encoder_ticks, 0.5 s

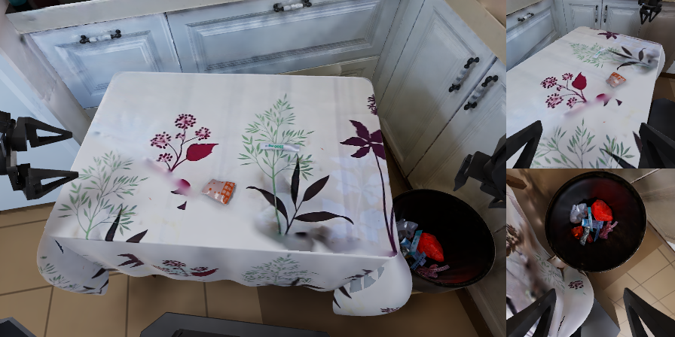R joints -124 59 129 -77 -110 -40 85, 569 -495 51, 0 -2 -100, -50 -87 2, 70. L joints 48 -66 -7 96 111 -34 -79, 502 333 195, 46 -79 -42, -87 -50 0, 99. Torso joints 300. Base. Camera 209 -77 677, 52 9 -85, 12 -99 -4
637,2724,3514,1176,796,1587,3015,70,2590,1295,1967,3136,3316,1664,1146,99,300,0,0,2048

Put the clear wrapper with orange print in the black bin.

646,2724,3499,1176,799,1586,3018,80,2590,1295,1967,3136,3316,1664,1146,99,300,0,0,2048
